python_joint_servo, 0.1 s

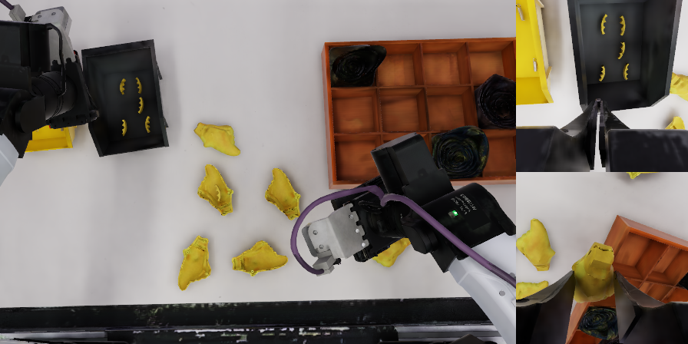R joints 24 79 61 -59 -15 -89, 245 -178 122, 8 33 -94, 89 40 21, 41. L joints -5 100 81 -42 1 -14, 404 257 131, 47 -6 -88, 12 -98 13, 4. Camera 155 -8 863, 19 0 -98, 0 -100 0
right.servo_j([0.420, 1.382, 1.060, -1.036, -0.262, -1.552])
right.gripper.move(0.041)
left.servo_j([-0.091, 1.750, 1.415, -0.736, 0.010, -0.246])
left.gripper.move(0.004)

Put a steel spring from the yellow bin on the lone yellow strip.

right.servo_j([0.326, 1.409, 1.128, -1.013, -0.314, -1.472])
right.gripper.move(0.000)
left.servo_j([-0.206, 1.664, 1.323, -0.685, -0.058, -0.400])
left.gripper.move(0.000)
